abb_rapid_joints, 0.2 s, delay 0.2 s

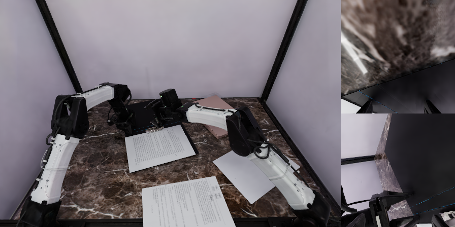R joints 48 152 131 -9 -7 86, 490 119 93, 52 70 -49, -30 -39 -87, 78. L joints -16 143 128 -70 15 -96, 469 223 16, -3 -27 -96, 99 -17 1, 59. Camera -185 2 657, 77 1 -64, 0 -100 -2
T_ROB_R: MoveAbsJ [47.6,151.8,131.5,-8.9,-7.5,86.2], vmax, fine, tool0;
T_ROB_R: g_MoveTo 77.8;
T_ROB_L: MoveAbsJ [-16.0,143.4,127.6,-69.6,15.3,-96.0], vmax, fine, tool0;
T_ROB_L: g_MoveTo 58.7;

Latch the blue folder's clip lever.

T_ROB_R: MoveAbsJ [47.4,151.7,131.1,-9.0,-6.5,86.0], vmax, fine, tool0;
T_ROB_R: g_MoveTo 78.0;
T_ROB_L: MoveAbsJ [-16.3,145.7,126.5,-71.1,14.5,-96.3], vmax, fine, tool0;
T_ROB_L: g_MoveTo 58.6;
